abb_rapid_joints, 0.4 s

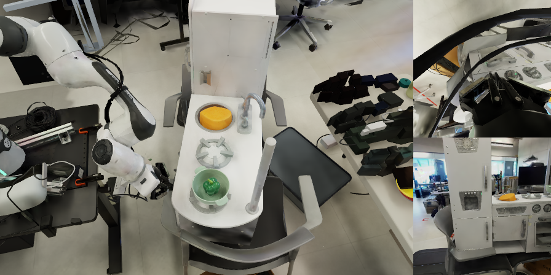R joints 24 49 -52 -110 89 135 -65, 638 -243 221, 45 11 -88, 25 94 24, 12. Camera 677 -799 1190, 10 61 -78, 99 -16 1
MoveAbsJ [23.6,49.5,-52.1,-110.0,89.0,134.6,-65.1], vmax, fine, tool0;
g_MoveTo 12.1;

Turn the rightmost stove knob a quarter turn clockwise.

MoveAbsJ [7.3,49.7,-45.5,-104.1,91.7,113.9,-65.7], vmax, fine, tool0;
g_MoveTo 0.0;
